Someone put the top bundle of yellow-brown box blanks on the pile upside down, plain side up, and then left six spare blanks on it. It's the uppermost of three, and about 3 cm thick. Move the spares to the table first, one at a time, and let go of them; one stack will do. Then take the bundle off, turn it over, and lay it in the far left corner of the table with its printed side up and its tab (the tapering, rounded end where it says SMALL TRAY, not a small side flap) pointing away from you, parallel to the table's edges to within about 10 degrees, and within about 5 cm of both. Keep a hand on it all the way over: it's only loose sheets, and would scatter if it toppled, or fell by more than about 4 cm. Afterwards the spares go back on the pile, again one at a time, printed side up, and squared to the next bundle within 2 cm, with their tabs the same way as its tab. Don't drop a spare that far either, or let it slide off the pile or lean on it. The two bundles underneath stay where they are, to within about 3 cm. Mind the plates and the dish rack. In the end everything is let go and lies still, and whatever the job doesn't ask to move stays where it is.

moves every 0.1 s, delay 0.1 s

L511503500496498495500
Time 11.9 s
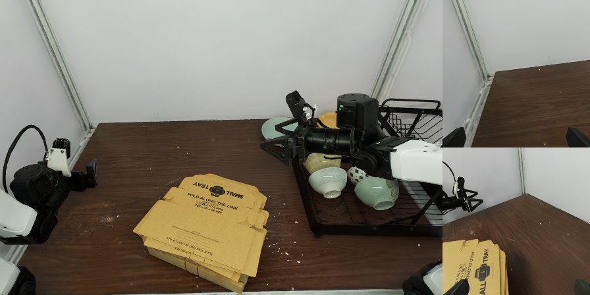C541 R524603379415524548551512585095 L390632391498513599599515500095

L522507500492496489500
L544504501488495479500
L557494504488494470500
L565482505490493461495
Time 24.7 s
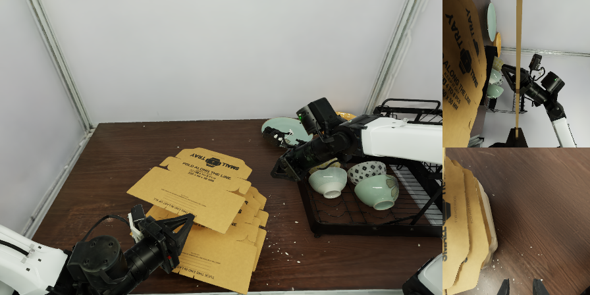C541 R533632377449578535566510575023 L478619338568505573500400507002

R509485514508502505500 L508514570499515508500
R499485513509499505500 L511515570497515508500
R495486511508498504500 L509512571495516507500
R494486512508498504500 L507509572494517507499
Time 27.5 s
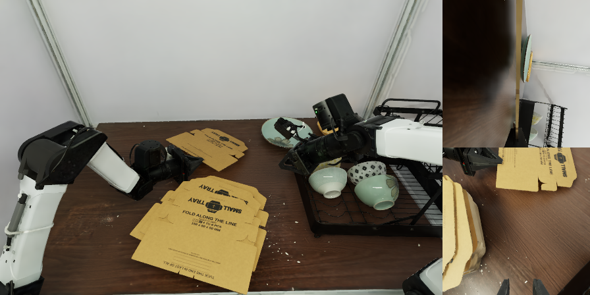C541 R535628380445572542566507574023 L476653411580523556516403517002

R500502499 L499498501
R500502499 L499498501
R500502499 L499498501
R500502499 L499503501501500498499
L499507501502500497499
L499510501502500497499
L499514500
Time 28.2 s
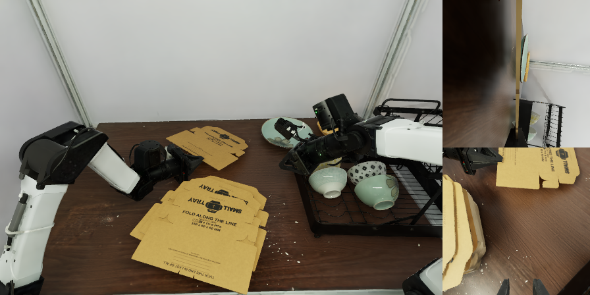C541 R536628380445573542566508574023 L476653412580520556514402514002

L498511500
L498506500
L499504500491500506517
L499506501483500513517
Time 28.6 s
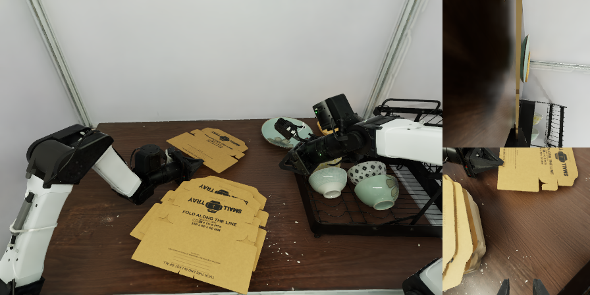C541 R536628380445573542566508574023 L476655412580519556514402514003

L500509502476500519531
L501502502475499521517
L501503500475499521517
L499515495473499522507
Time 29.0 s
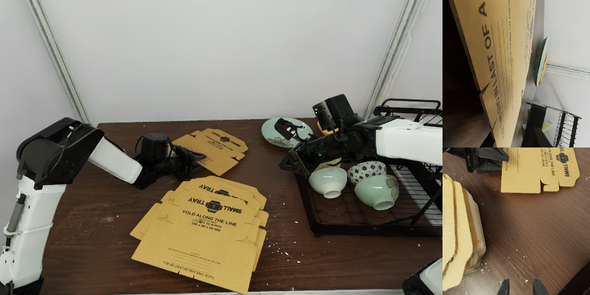C541 R536628380445573541566508574023 L478654416576540552527409530036

L493524487473500521505
L490524480476500519500
L488522475481500514500
L487517473486500510500
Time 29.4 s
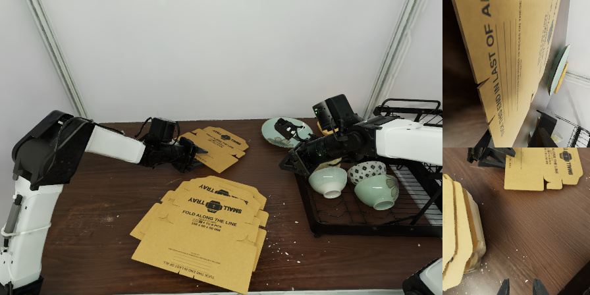C541 R536628380445573541566508574023 L476658416568559543540421546040

L488505474493500505500
L487496474498501502500
L485486473501501499500
L487475477505500496500
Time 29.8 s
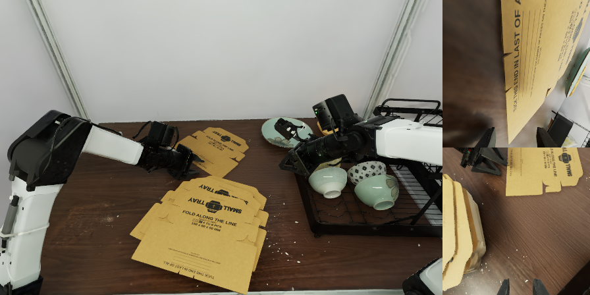C541 R536628380445573541566508574023 L473661410566564539543425550040

L493474485506500496500
L496479491504500496500
L499486495502500498500
L498495494
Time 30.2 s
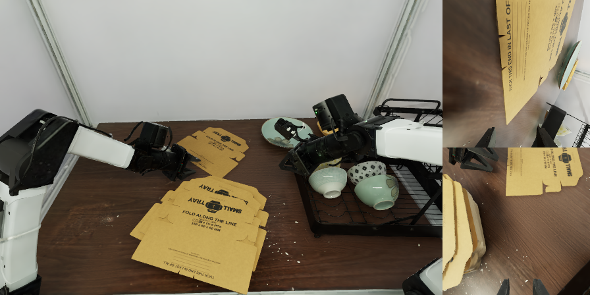C541 R536628380445573541566508574023 L472655408568559543541421545040

L497497492
L497497492
L497497493
L498497495
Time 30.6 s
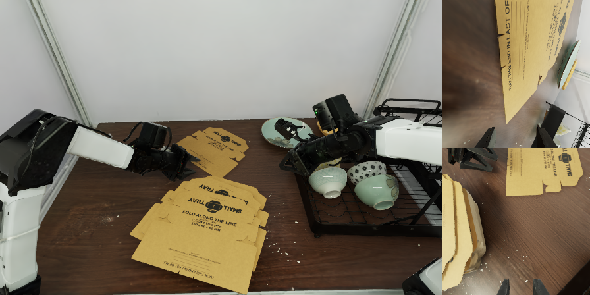C541 R536628380445573541566508574023 L471655407568560543541421546040

L499498497
L499502497
L499505497
L499505497
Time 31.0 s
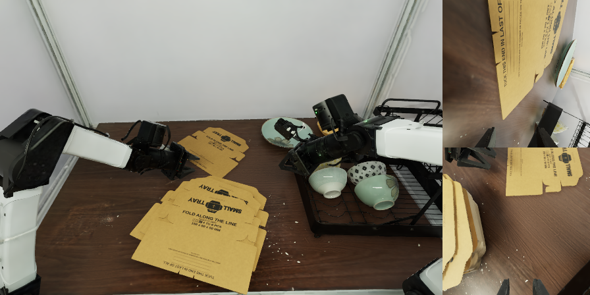C541 R536628380445573541566508574023 L471653407568559544540420545040

L500504497
L500503498
L500502499
hold
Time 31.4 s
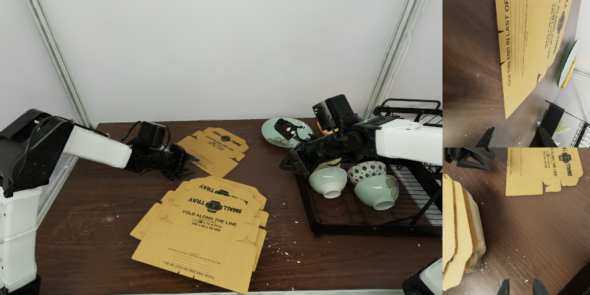C541 R536628380445573541566508574023 L471654406568560543541421546040

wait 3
L497486498501499499500
L493472496
L487442498507494496500
L482415503514490492500
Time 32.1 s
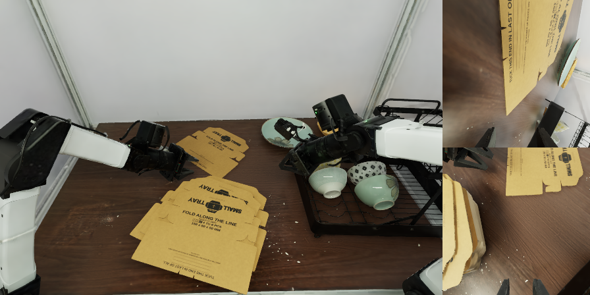C541 R536628380445573541566508574023 L470649404568560543540421547040

L477393500525481486500
L474383497533474482500
L478414471532472482500
L487442450529473482500
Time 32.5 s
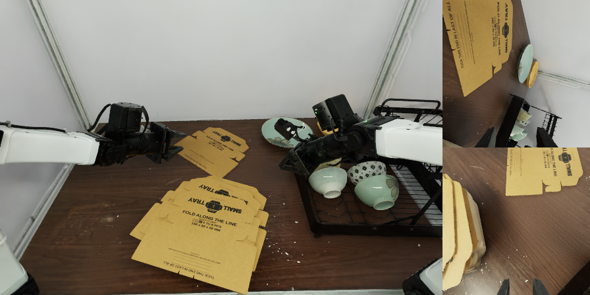C541 R536628380445573541567508574023 L462618400565536567521407530040

L493473431524475484500
L492485427522475484500
L490487429520475485500
L488487428518476485500
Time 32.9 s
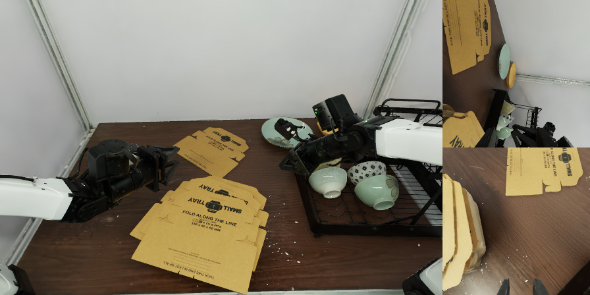C541 R536628380445573541567508574023 L465619371559519579510402515040

L491497426512480490500
L493511425507482496500
L494511425504485498500
L495509426502487499500
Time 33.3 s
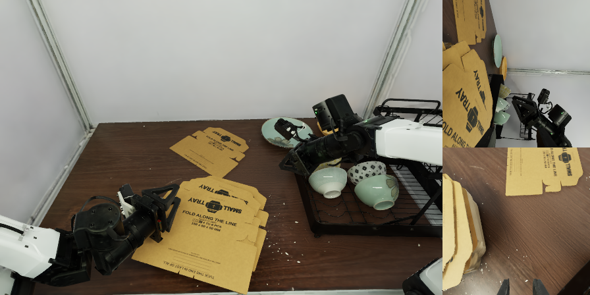C541 R536628380445573541567508574023 L469621342557509582505400507040

L500503424500490494500
L506498422498494490500
L517502423496499488500
L526507424494504486500
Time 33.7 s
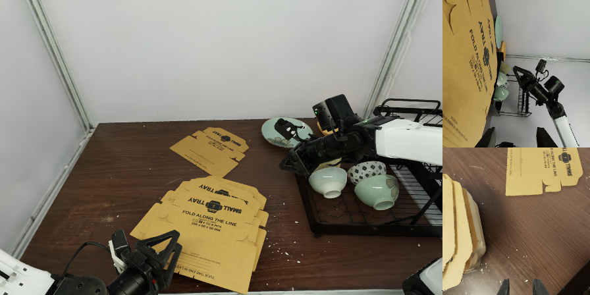C541 R536628380445573541567508574023 L473622313562506578499400508040

L519529452498501494500
L510548476502498501500
L501550498505495506500
L496545506505494508500
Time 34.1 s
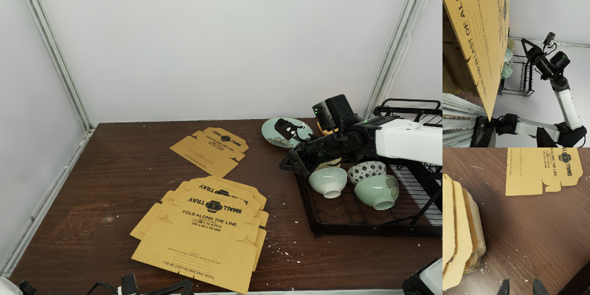C541 R536628380445573541567508574023 L479634300567506574500400508040

L495526508504494505500
L494514510503494503500
L493508516502492502500
L493507521503490502500
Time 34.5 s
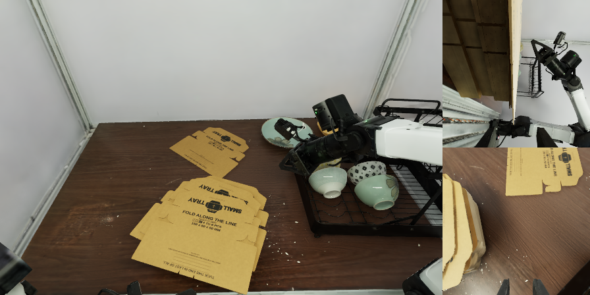C541 R536628380445573541567508574023 L479639301566507575502400507040

L492507526503489503500
L491507527503488503500
L491508525503489505500
L491509522503490505500
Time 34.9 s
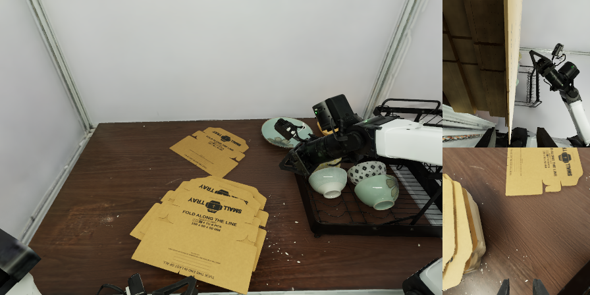C541 R536628380445573541567508574023 L479639308560506580500400508040

L491509517503492505500
L492508513503493505500
L492508509503494505500
L493508507503495505500
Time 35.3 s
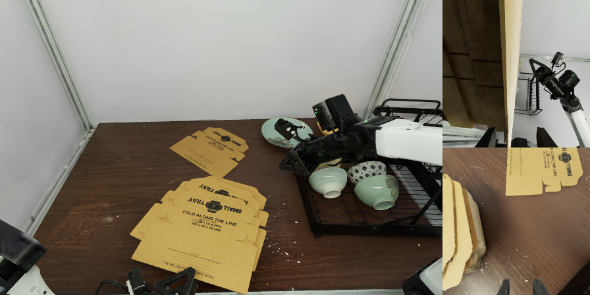C541 R536628380445573541567508574023 L478639311557506582500400508040

L493507507503495505500
L493507506503495505500
L493507506503495505500
L494507505503496504500
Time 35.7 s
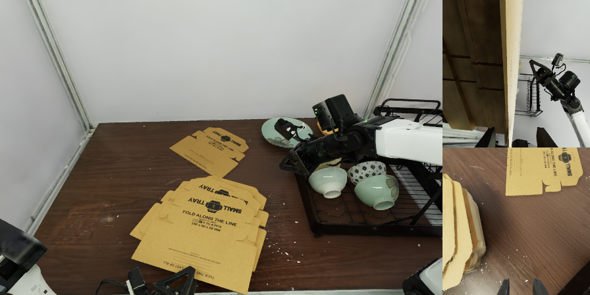C541 R536628380445573541567508574023 L478639311555507583501400507040

L496506504503497503500
L497505502502498503500
L499502501
L500498500
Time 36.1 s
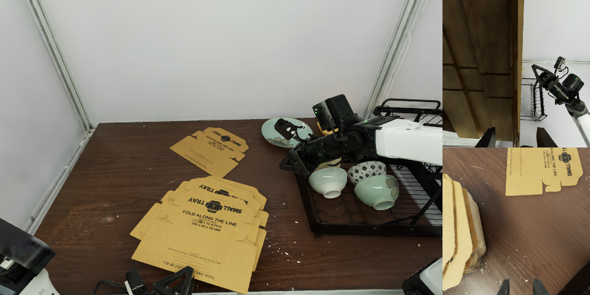C541 R536628380445573541567508574023 L476641312553506585504400505040

L500498499
L501498499
L501498499
L501498499
L501498499
L501498499
L501498499
L501498499
L501494499500501499493
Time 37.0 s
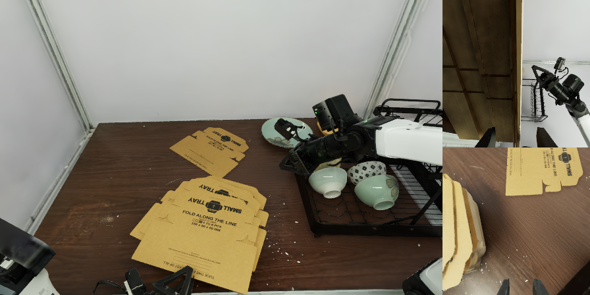C541 R536628380445573541567508574023 L476641312552506585505400505040

L501490499500501499493
L501486499500501499480
L500483499499501499484
L500484498500501500472
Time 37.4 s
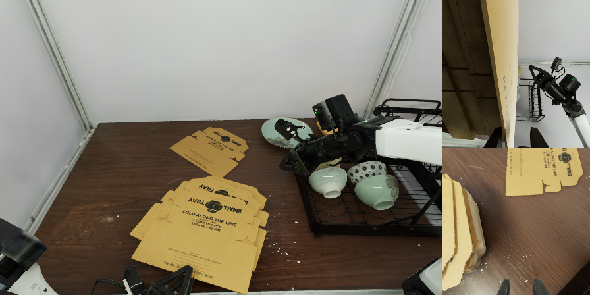C541 R536628380445573541567508574023 L476637312553506585503400505019

L500485498500501501481
L501486497500501502492
L501485498
L507478504500503502500
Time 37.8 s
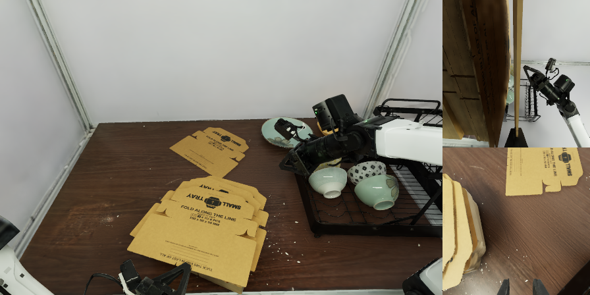C541 R536628380445573541567508574023 L475632313552506585504400504002

L514472510499506501500
L519471528499510500500
L521472544499513499500
L518481557500516500500
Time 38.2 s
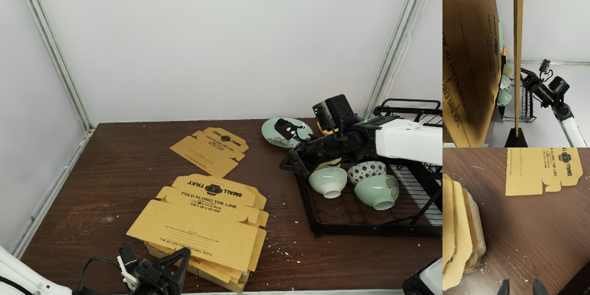C541 R536628380445573541567508574023 L477623322553507584503400506001

L516491560501520500500
L509500563501519501500
L506501565501517500500
L507502563499517500500
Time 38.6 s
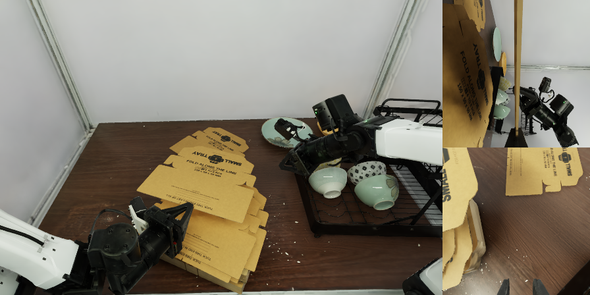C541 R536628380445573541567508574023 L475622347557510582507400507001

L509505562497519500500
L511507562496521501500
L512506565494523501500
L509504566493523501500
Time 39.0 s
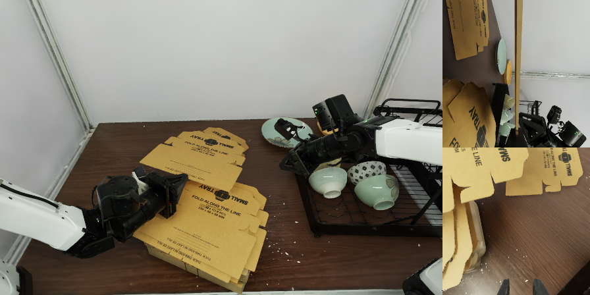C541 R536628380445573541567508574023 L469626372560516578511401511001

L506504567492524501500
L504498570494524499500
L502493573497523498500
L499489578504520496500
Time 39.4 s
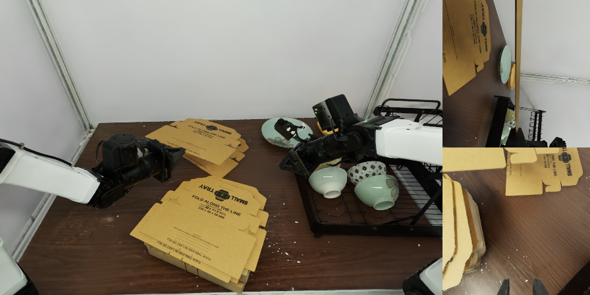C541 R536628380445573541567508574023 L464625399568521570513402517001

L498487580510517495500
L503517559508515497500
L507546538504514499500
L512562513500513500500
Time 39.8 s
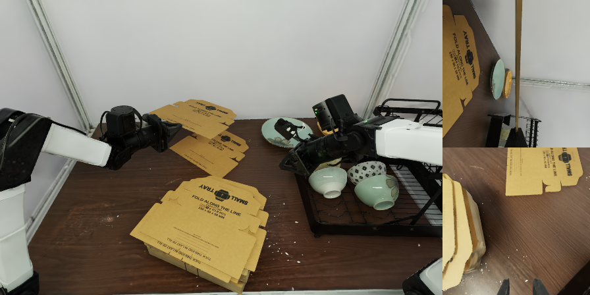C541 R536628380445573541567508574023 L460630423574519565513402514001

L514561502499512500500
L513540499501510498500
L511522502504507497500
L510503504507506496500
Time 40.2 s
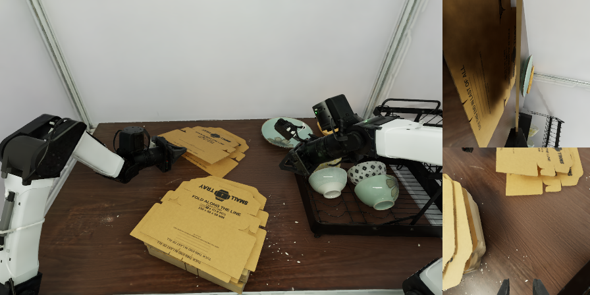C541 R536628380445573541567508574023 L462651422577527558517404522002

L508500503505505496500
L507498502504504497500
L507497502504504497500
L507498502504504497500
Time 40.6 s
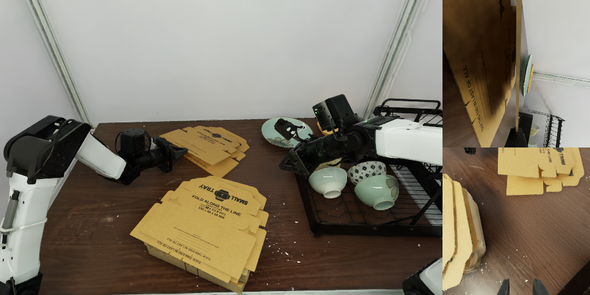C541 R536628380445573541567508574023 L462651422577526558517404520002

L507498502503504497500
L506497502503504497500
L504496501503503497500
L502495500502501498500
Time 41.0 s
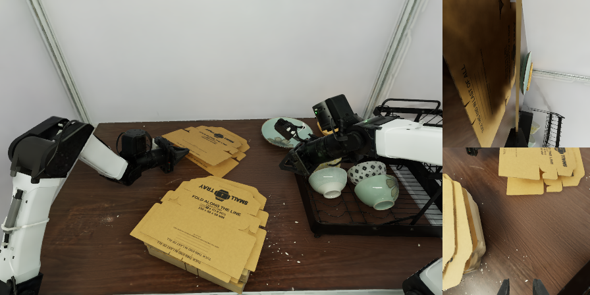C541 R536628380445573541567508574023 L464652422580524555516403518002

L501495501
L500496502
L499497501
L499498501
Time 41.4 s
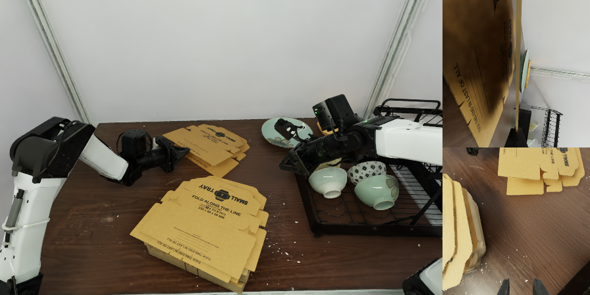C541 R536628380445573541567508574023 L464651422580522555515403517002

hold
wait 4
L500504501501500499499
L500509500502500499500
L500511500
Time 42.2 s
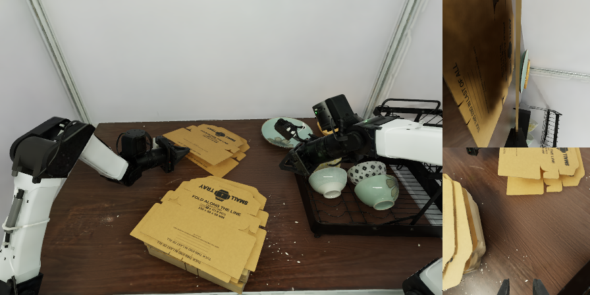C541 R536628380445573541567508574023 L464651423581521555514402516002

L500515500
L499515499
L499512499
L499509500493500506517
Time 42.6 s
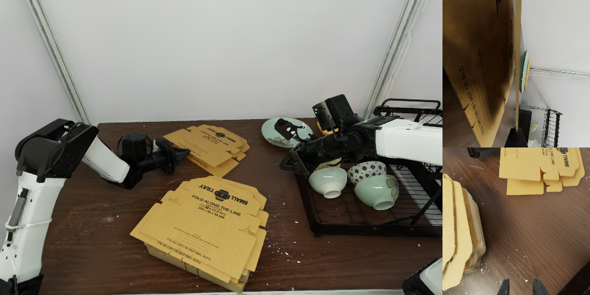C541 R536628380445573541567508574023 L464653423581520556514402515002

L500509500485500513518
L501512501478500518531
L502507502476500522517
L502504500477500522516
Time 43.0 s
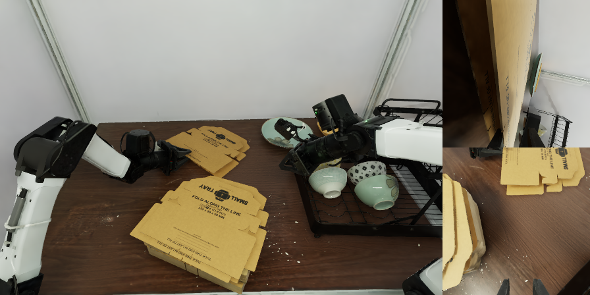C541 R536628380445573541567508574023 L464657425577537552524408530033

L501510495476501523507
L499517484476502521505
L496519477478502518500
L492518473483502514500
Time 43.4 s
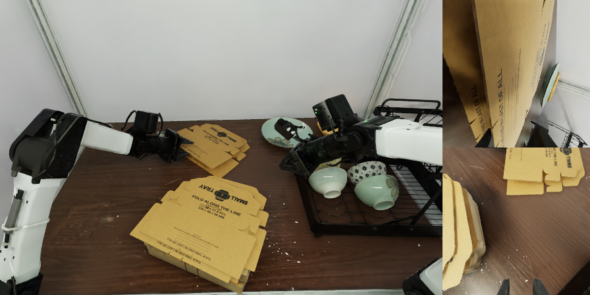C541 R536628380445573541567508574023 L465655428569556546537418544040

L490514472488502510500
L489503474495503505500
L489493475500503501500
L487483474503503498500
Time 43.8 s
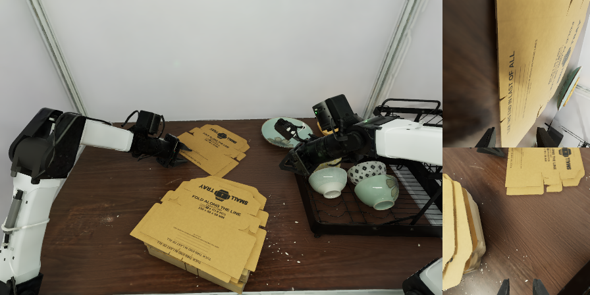C541 R536628380445573541567508574023 L462660422565565540542426552040

L489473477507503496500
L493473486507503495500
L495478492506502496500
L499486496504503498500
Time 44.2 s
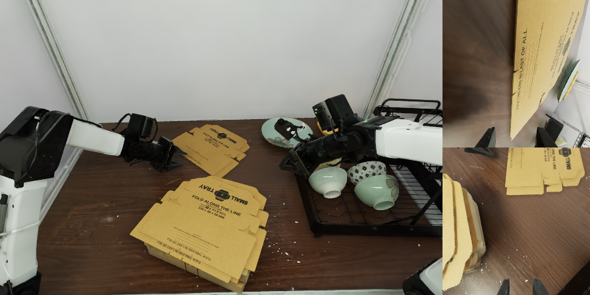C541 R536628380445573541567508574023 L459655418567561543540422548040

L499494493502503499500
L498497492
L498497492
L498496493
